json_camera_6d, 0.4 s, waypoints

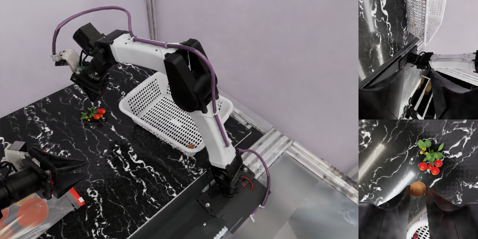R -292 -81 773, -64 43 63, 10 -77 63, 21. L -247 121 564, 53 -29 80, 24 -85 -47, 40. Camera 698, 0 -64 -77
{"right": {"position": [-0.292, -0.081, 0.773], "rotation": [-0.759, -0.469, -0.451, 0.102, -0.770, 0.630], "gripper": 0.021}, "left": {"position": [-0.247, 0.121, 0.564], "rotation": [-0.813, -0.440, 0.381, 0.240, -0.850, -0.469], "gripper": 0.040}}

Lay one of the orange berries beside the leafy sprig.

{"right": {"position": [-0.360, -0.083, 0.785], "rotation": [-0.713, -0.631, -0.306, 0.396, -0.722, 0.567], "gripper": 0.004}, "left": {"position": [-0.247, 0.121, 0.564], "rotation": [-0.813, -0.439, 0.381, 0.240, -0.851, -0.467], "gripper": 0.040}}
